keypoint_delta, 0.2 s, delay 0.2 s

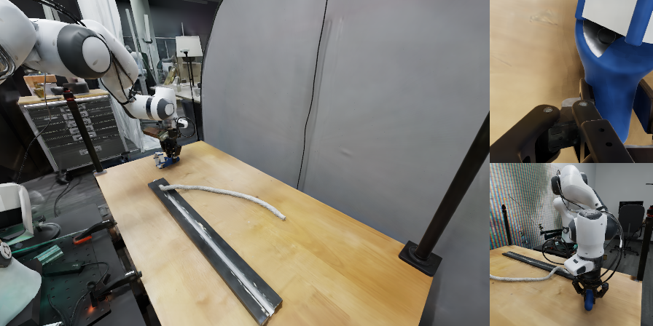R -381 458 912, -8 99 -7, -84 -3 55, 33. Camera 486, -1 47 88, 100 2 0

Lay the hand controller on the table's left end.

R501503500526502483477500515
